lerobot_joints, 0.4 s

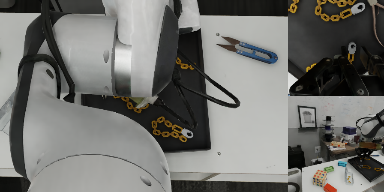R joints 11 52 -11 -85 10 136 32, 708 28 29, -1 0 -100, 59 81 -1, 30. Camera 448 5 858, 22 2 -98, 1 -100 -2
{"j1.pos": 10.9, "j2.pos": 51.8, "j3.pos": -10.7, "j4.pos": -85.2, "j5.pos": 10.3, "j6.pos": 135.7, "j7.pos": 32.5, "grip.pos": 34}

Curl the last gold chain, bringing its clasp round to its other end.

{"j1.pos": 11.1, "j2.pos": 52.4, "j3.pos": -10.6, "j4.pos": -86.3, "j5.pos": 10.9, "j6.pos": 138.0, "j7.pos": 33.8, "grip.pos": 34}
